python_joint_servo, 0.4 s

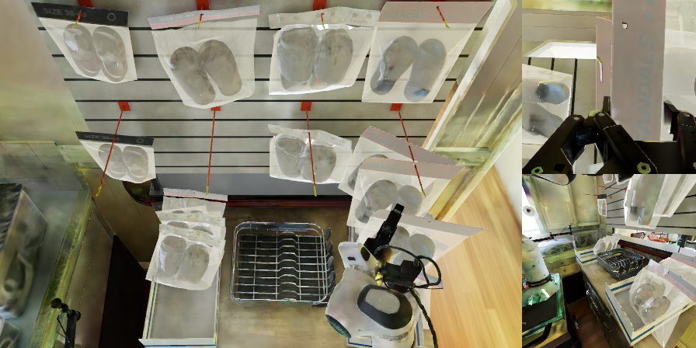R joints 15 -33 -44 -117 -131 172 18, 515 -338 624, 85 -53 0, -1 -1 -100, 51. Camera -16 2 1504, 59 2 -80, 3 -100 0
arm.servo_j([0.256, -0.573, -0.766, -2.050, -2.295, 2.994, 0.318])
arm.gripper.move(0.051)

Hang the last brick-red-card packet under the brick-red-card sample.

arm.servo_j([0.301, -0.567, -0.794, -2.042, -2.340, 2.993, 0.377])
arm.gripper.move(0.011)
